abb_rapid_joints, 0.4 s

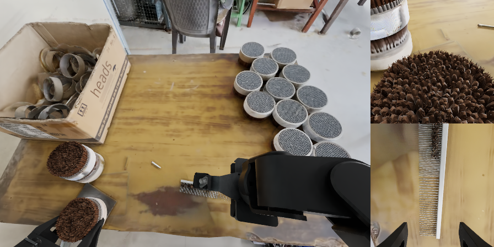R joints -48 21 59 -61 -39 52 72, 477 -122 55, 1 7 -100, 100 -7 0, 48. L joints -8 -18 -7 89 15 -9 -12, 404 229 24, 88 -23 -41, -26 -97 0, 76. Camera 444 -28 443, 46 8 -89, 6 -100 -6
T_ROB_R: MoveAbsJ [-48.3,21.0,58.8,-61.1,-39.4,52.5,72.4], vmax, fine, tool0;
T_ROB_R: g_MoveTo 48.4;
T_ROB_L: MoveAbsJ [-8.5,-17.7,-7.1,88.6,14.8,-8.5,-12.2], vmax, fine, tool0;
T_ROB_L: g_MoveTo 75.6;

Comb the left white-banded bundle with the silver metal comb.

T_ROB_R: MoveAbsJ [-49.5,21.9,62.9,-61.2,-41.1,50.8,70.8], vmax, fine, tool0;
T_ROB_R: g_MoveTo 50.4;
T_ROB_L: MoveAbsJ [-8.0,-17.6,-7.8,85.9,14.2,-8.7,-10.7], vmax, fine, tool0;
T_ROB_L: g_MoveTo 60.3;
